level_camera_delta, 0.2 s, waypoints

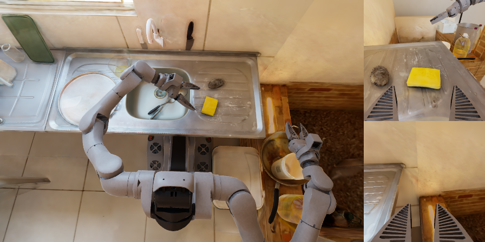R 567 940 312, 15 47 87, 99 0 -17, 53. L 80 978 480, 83 53 -18, -21 0 -98, 119. Camera 1402, 0 94 34, 100 0 0

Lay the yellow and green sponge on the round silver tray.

R500500500500500500502 L501502500500500500501
